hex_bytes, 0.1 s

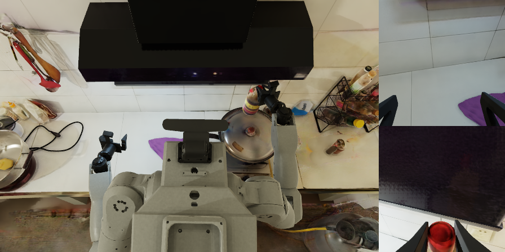R 353 941 734, -31 18 93, 95 2 31, 28. L -392 1104 547, 16 34 93, 98 2 -18, 89. Camera 1459, -1 88 48, 100 1 0

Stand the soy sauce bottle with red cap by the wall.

80F7518457FA809804FFF8057F07FC80A80480002F
